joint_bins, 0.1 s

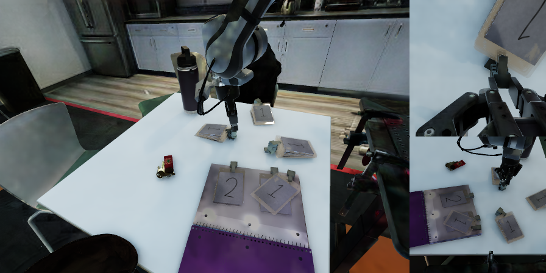R joints 16 50 -20 -103 23 138 137, 582 -29 50, -17 1 -98, 41 -91 -9, 20. Camera 403 541 467, 37 -70 -61, -91 -42 -7

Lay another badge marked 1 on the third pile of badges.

128 128 128 128 128 128 128 0
